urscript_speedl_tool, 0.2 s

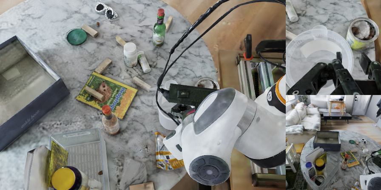R 151 681 305, 11 71 69, 99 0 -16, 34. Camera 816, 0 89 45, 100 0 0

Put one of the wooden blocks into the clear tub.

speedl(in_tool([0.096, 0.005, -0.046, 0.00, -0.24, 0.05]), a=5)
rq_move(152)
